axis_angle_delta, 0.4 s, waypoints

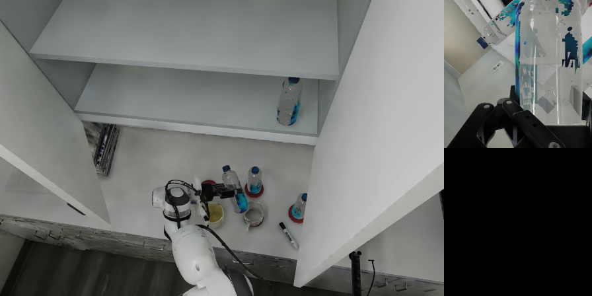R 636 37 212, 25 -92 -31, 55 40 -73, 65. Camera 148 -2 1408, 49 8 -87, 4 -100 -7

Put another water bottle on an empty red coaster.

position: 7.3 9.8 -3.8; rotation: 0.41 -0.91 -0.06 34.2; gripper: 2.5
